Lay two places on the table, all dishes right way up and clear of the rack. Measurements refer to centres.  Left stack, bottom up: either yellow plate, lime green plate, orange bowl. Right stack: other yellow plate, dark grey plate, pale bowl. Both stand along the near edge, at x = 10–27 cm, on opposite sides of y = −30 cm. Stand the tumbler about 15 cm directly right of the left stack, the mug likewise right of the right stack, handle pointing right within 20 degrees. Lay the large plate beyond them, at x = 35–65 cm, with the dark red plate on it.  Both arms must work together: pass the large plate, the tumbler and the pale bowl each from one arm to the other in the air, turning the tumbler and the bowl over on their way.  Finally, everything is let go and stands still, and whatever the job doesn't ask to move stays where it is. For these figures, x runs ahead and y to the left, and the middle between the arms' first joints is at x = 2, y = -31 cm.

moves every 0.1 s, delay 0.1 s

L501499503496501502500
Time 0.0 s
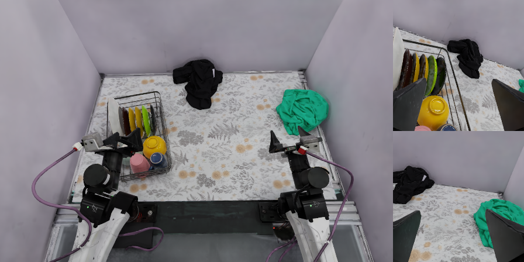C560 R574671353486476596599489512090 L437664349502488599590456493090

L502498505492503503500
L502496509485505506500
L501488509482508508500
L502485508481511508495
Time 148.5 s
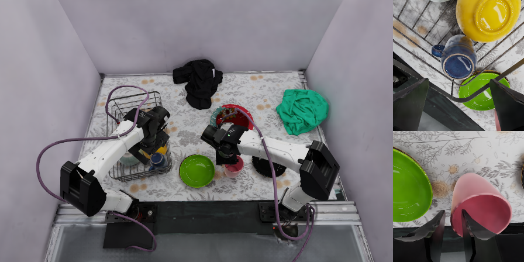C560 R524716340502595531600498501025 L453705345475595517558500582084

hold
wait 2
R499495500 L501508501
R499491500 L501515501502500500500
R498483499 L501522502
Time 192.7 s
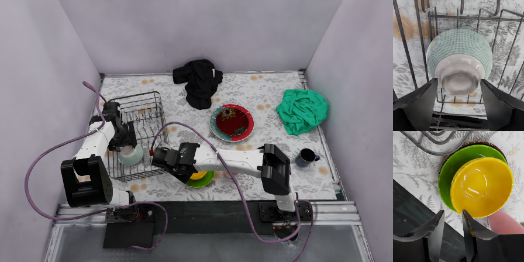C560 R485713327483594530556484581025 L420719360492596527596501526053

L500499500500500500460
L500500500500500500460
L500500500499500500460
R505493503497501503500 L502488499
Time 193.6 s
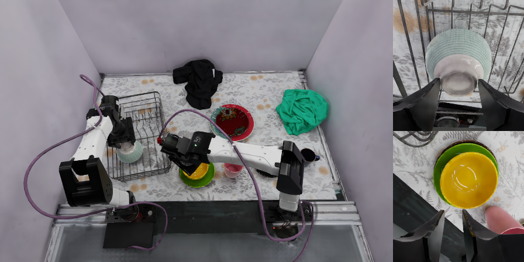C560 R492699333471592527565498576025 L422707361493596527597499526053

R520470509483503519500 L547441491501498481490
R518474507483502519500 L557446491503498476490
R519476508484503519505 L562454491505499472490
R518475509485504520505 L565456492507499470490
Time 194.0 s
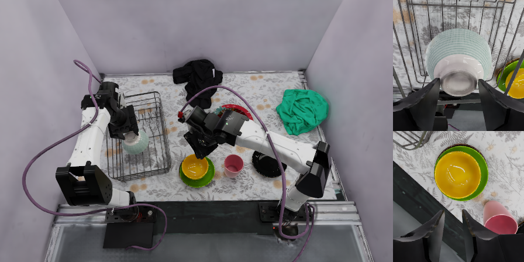C560 R500687340455587521570520569026 L435693361509595529595483526053

R515476509486504521507 L563458493509500470490
R512477509487503521500 L561457496510500470490
R505486505489501517500 L550461498510500475490
R502486505489502518500 L550464502510500475490
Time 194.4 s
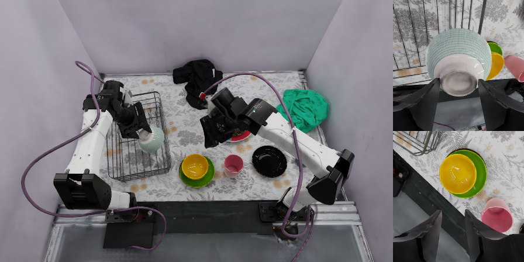C560 R508677345442579519571537560033 L449686359531589532588461525053

R502485507489503520500 L552466503511500474490
R501488507490502518500 L546471503510501477490
R503484510491504519507 L549472501509502475490
R501483509491503521507 L551471503510502473490
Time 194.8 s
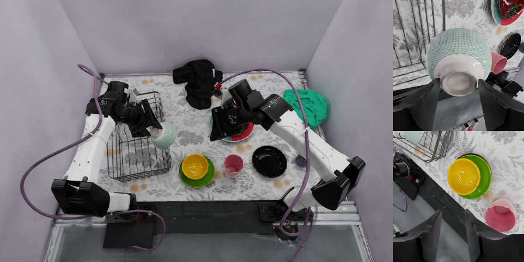C560 R512672348433571520569551552034 L460682360545581537580445523053

R500488507492502518506 L545473504509502476490
R501487509491504519500 L550471502510504474490
R500485509491504521500 L552467504512505472490
R499490508491502518500 L544470502511505475490
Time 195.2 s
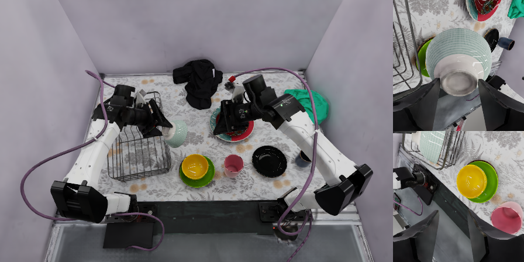C560 R515668350425562521564564543040 L471682361559571539570431521053

R500489511491503520506 L545468500511506473490
R499487511490503521506 L545465501512506470490
R501490512488505523506 L546468499513507467490
R503489514488506524500 L545469496513509466490
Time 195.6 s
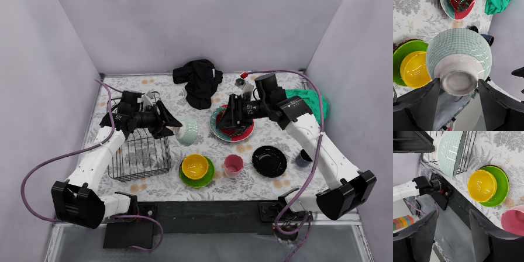C560 R518665354418552524558576530046 L481683361572557540555418517053

R500491512489506524500 L539468497514510465490
R499493512489505524500 L533467498514509466490
R497495510490504523500 L528467497515509467490
R496496509491503521500 L523467496515509469490
